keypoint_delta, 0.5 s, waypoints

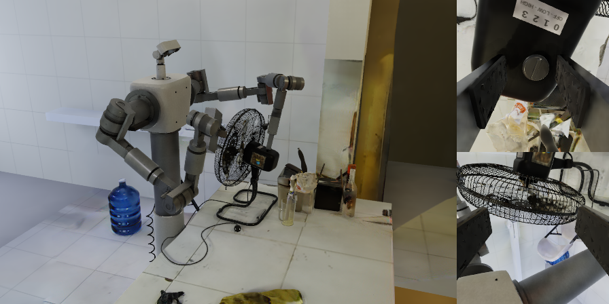R -31 535 1636, 30 50 81, -18 86 -47, 70. L 198 642 1856, -16 98 10, 19 -7 98, 40. Camera 998, 0 34 94, 100 0 0

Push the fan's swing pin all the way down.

R500500500499504498501496502 L504504505469496492528504506
